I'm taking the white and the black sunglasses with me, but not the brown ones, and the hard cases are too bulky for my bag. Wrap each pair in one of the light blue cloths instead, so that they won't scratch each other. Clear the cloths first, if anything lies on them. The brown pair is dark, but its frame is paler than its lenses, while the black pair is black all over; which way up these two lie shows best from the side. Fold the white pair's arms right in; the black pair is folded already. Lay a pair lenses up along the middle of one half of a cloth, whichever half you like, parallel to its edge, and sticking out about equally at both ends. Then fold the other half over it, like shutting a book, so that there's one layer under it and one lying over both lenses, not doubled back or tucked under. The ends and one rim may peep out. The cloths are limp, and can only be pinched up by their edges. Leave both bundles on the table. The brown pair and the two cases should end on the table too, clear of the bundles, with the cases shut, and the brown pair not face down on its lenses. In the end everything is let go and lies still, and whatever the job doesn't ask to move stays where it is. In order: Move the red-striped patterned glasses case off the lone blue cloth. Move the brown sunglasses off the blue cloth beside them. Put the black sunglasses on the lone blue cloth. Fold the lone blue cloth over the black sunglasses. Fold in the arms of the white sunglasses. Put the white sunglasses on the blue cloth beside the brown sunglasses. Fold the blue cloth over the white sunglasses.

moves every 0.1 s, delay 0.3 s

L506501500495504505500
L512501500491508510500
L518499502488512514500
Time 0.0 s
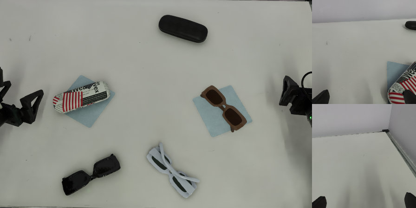C563 R597656347507529596599507491095 L417659342532536588594494468096

L522492506488515516500
L522498503486516518500
L521506498482516519500
L520509495481516519500
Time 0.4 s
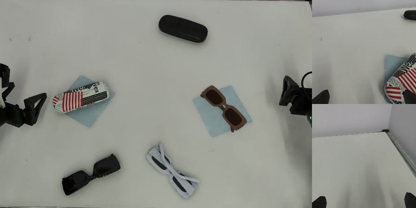C563 R597656347507529596599507491095 L421659342535546581592500461096

L519506495482515519500
L519503495483515519500
L518504494482515520500
L517507494481515520495
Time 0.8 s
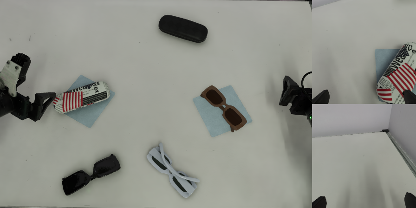C563 R597656347507529596599507491095 L427660343537564567584507446096

L516508493481515520495
L515508492481515520495
L515506491481515520500
L515504492482515520500
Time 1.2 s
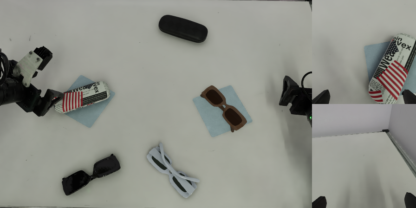C563 R597656347507529596599507491095 L434660344534579551574512433091

L514503491482515520500
L513502490481515520500
L512502490481515520500
L511501489482514519500
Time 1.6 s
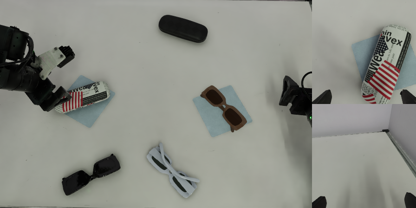C563 R597656347507529596599507491095 L440661344525591533561512422090

L508501487483513517500
L505500486485511515500
L500499488489508511500
L500498489490507510500
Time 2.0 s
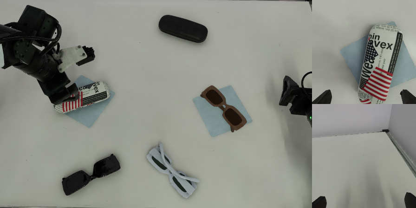C563 R597656347507529596599507491095 L446662345513598517548508413090

L502497491491507510500
L506496494491508510500
L508497494490509510500
L504497492491506508500
